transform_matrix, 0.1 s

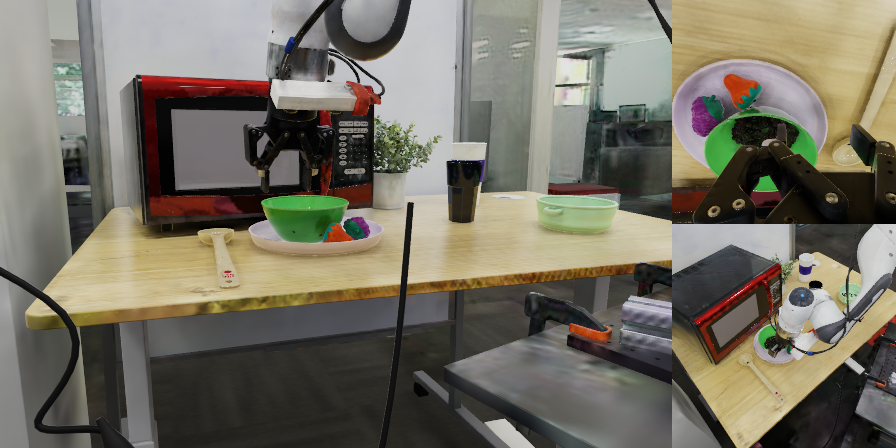R 551 291 114, 24 -2 -97, 15 99 2, 66. Camera -178 673 219, 82 -54 -20, -55 -84 0
matrix: -0.959 0.149 0.240 0.551 0.148 0.989 -0.020 0.291 -0.240 0.017 -0.971 0.114; gripper: 0.066

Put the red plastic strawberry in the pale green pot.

matrix: -0.934 0.132 0.333 0.513 0.130 0.991 -0.028 0.244 -0.334 0.017 -0.942 0.121; gripper: 0.067
